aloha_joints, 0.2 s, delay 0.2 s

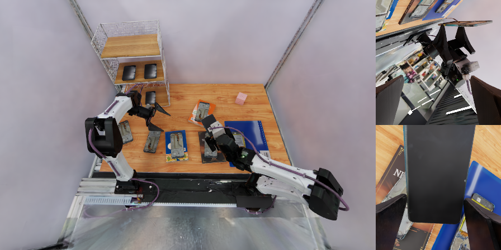R joints 54 58 28 -6 32 0, 246 -140 129, 85 23 -48, 41 -85 31, 76. L joints 0 105 81 -70 57 -38, 301 150 192, -4 -84 -54, 66 -43 61, 84. Camera -114 11 864, 51 2 -86, 2 -100 -1
[-0.003, 1.830, 1.415, -1.224, 0.986, -0.671, 1.00, 0.934, 1.015, 0.486, -0.104, 0.558, 0.005, 0.90]

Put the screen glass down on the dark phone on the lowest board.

[-0.003, 1.829, 1.417, -1.221, 0.986, -0.671, 1.00, 1.062, 1.176, 0.429, 0.411, 0.608, -0.296, 0.73]
